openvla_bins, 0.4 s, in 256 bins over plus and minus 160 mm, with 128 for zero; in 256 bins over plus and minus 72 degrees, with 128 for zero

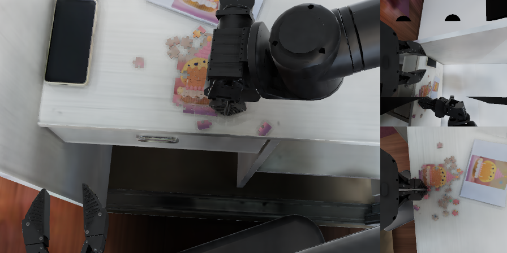R 64 -35 817, 1 25 97, 99 13 -4, 3. L -171 96 651, -14 -86 49, 99 -13 6, 50. Camera 797, 0 -25 -97

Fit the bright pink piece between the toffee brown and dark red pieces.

138 122 114 128 127 126 62 128 128 128 128 128 128 118
